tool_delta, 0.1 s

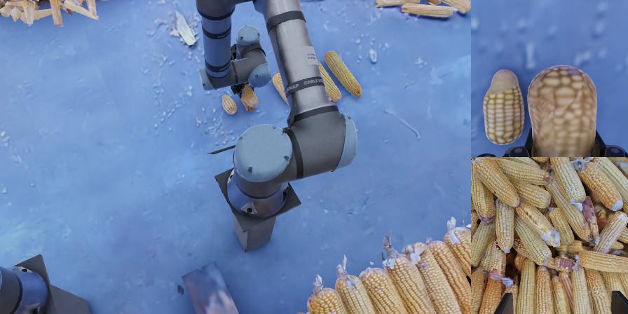R -385 567 -236, 20 89 -42, -90 -1 -45, 87. L 40 1335 939, 0 100 0, 90 0 44, 49. Camera 1410, 0 90 44, 100 0 0

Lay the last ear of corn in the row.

R500500500500500500501 L493584502500500500460
